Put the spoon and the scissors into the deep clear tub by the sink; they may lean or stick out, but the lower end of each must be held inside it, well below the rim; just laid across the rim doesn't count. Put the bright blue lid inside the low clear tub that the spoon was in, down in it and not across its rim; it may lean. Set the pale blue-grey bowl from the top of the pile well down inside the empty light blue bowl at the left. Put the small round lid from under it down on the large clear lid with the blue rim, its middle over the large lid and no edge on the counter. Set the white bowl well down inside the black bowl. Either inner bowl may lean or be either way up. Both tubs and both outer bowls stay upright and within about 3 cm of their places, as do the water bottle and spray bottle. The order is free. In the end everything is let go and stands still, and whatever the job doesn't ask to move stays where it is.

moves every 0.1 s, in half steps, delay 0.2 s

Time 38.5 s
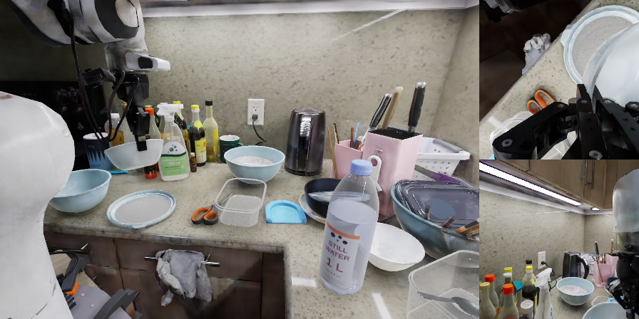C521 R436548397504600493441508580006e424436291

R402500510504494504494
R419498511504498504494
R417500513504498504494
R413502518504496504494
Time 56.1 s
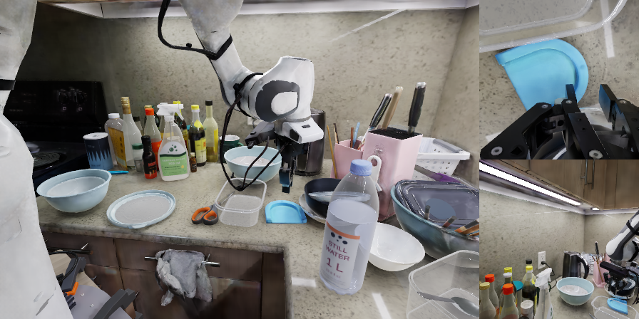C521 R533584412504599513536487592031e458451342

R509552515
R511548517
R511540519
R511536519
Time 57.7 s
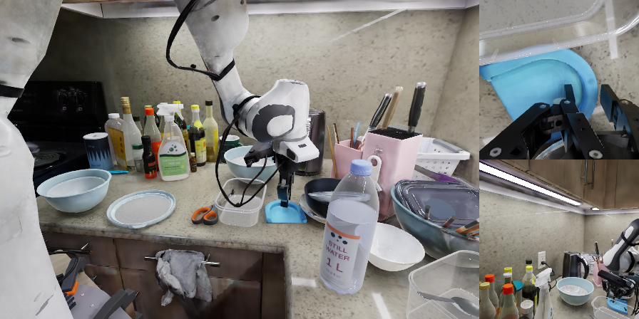C521 R533596413505599512536487592032e462457348

R504500502
hold
R496496500
R496498498
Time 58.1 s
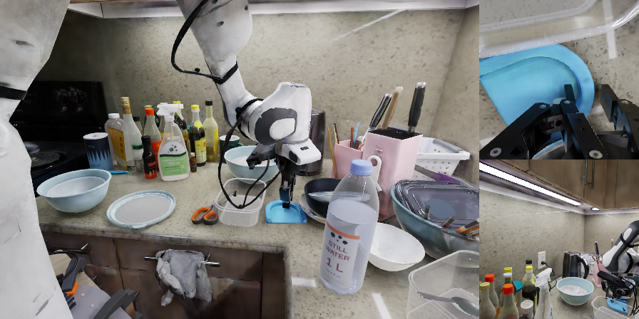C521 R535597414505599513536486592032e464458349

R496498498
R498498496
R498498496
R498498496
R498498496
R498498496
R498498496
R498498496
R498498496
R498498496
R496498496
R498498496
R498498496
R498498498
R498498498
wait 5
R500500500500500500468
R500500500500500500468
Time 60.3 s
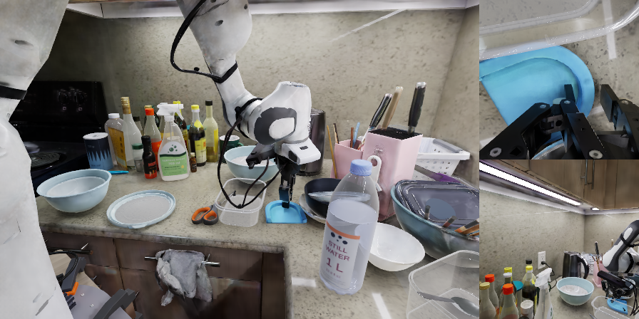C521 R534597414505599513536486592032e464458349

R500500500500500500470
R500500500500500500480
R500500500500500500484
R500500500500500500484
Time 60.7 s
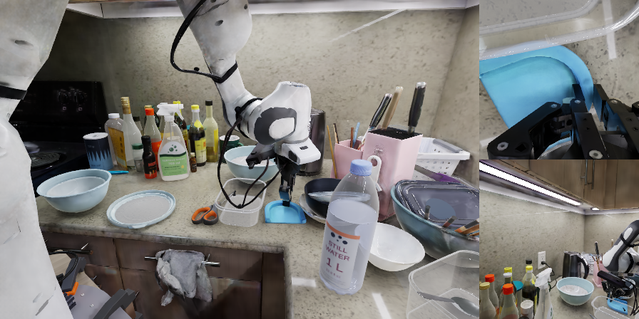C521 R534597414505599513536486592016e464458349

R500500500500500500484
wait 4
R499496480
R495490460
R490486433502494500490
R486480415506486500490
R490482433506488500490
R484474437510476499490
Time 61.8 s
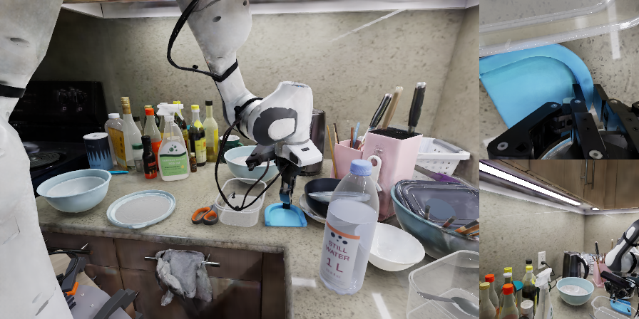C521 R534597408504599513535487593016e463456346

R480468441514466499490
R476456441518458499490
R476446437520454501490
R473432448520452501490
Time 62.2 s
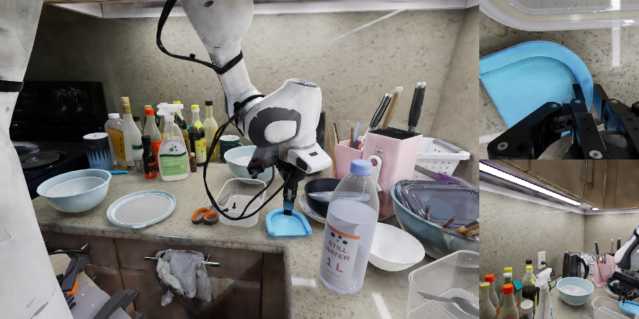C521 R532594398501598517523483596016e462451339

R465422458520450503490
R457416479518448507490
R450414495518448507490
R445418514519450509490
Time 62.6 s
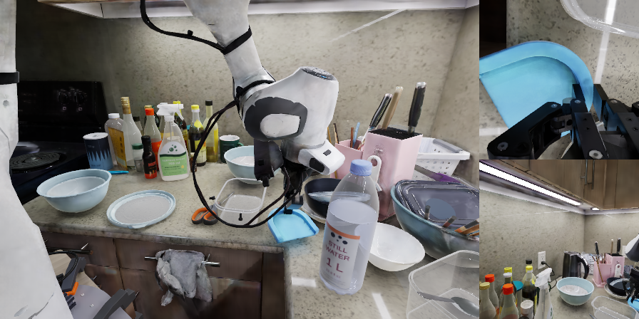C521 R529586389495596527500473596016e459445329

R442426526517450509490
R440436538517450511490
R441446546515450511490
R443454554515450513490
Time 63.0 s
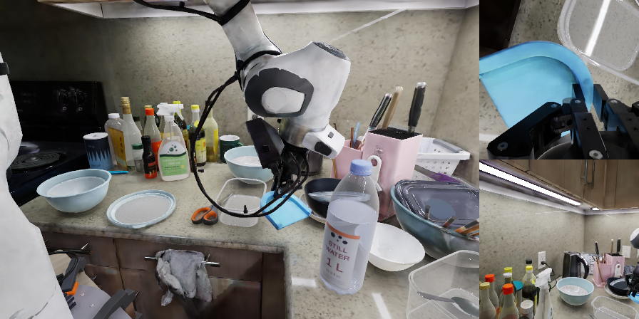C521 R520574391482593532476464590016e453441323

R448462557513452513490
R448470561513452515490
R448478563511452517490
R446490566511452517490
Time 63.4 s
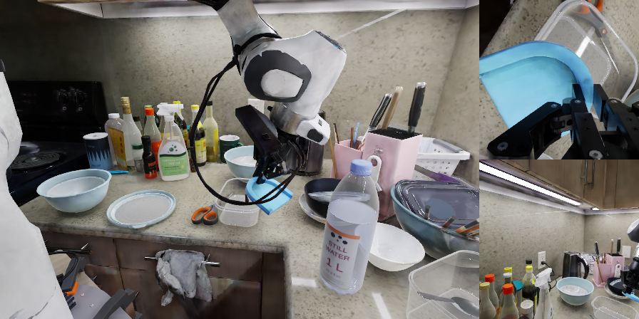C521 R509568397468589532457456579016e450440322

R452500563509454517490
R469508552505464514490
R477512546503470512490
R482514539501474510490
